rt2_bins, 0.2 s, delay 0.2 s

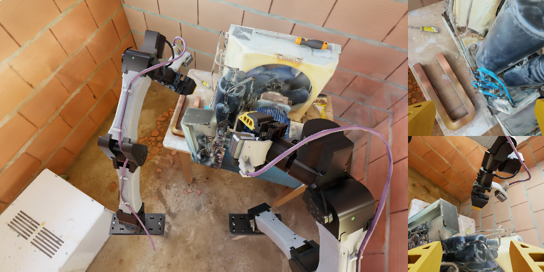R 147 -105 483, 67 67 -31, 58 -20 79, 52. L 444 46 307, 35 -55 -76, -67 -71 20, 78. Camera -100 -20 916, 47 -1 -88, 0 -100 1

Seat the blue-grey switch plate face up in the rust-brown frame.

0 128 128 128 128 128 128 111 91 105 133 128 119 88 41
